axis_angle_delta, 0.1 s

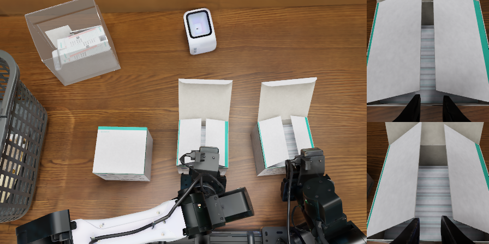R 184 -218 142, 81 8 -58, 9 -100 -1, 20. L 178 3 137, 70 -4 -71, -7 -100 -2, 19. Camera 30 24 915, 33 3 -94, -1 -100 -4

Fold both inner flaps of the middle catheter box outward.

right position: 1.1 0.1 0.0; rotation: -0.22 -0.90 0.38 2.4; gripper: 2.7
left position: 1.8 0.3 1.5; rotation: 0.00 -1.00 0.04 5.3; gripper: 2.6
